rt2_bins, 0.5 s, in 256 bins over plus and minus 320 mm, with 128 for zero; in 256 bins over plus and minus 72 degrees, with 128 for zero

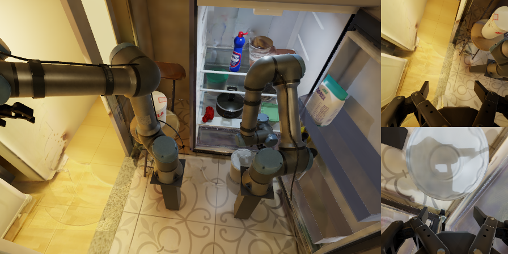R 335 -292 167, -2 -12 -99, 86 50 -8, 88. L -150 662 848, 32 5 -95, 27 -96 4, 88. Camera -538 38 1384, 64 9 -77, 14 -99 0

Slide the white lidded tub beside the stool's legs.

0 128 126 126 129 128 129 0 128 128 128 128 128 128 0
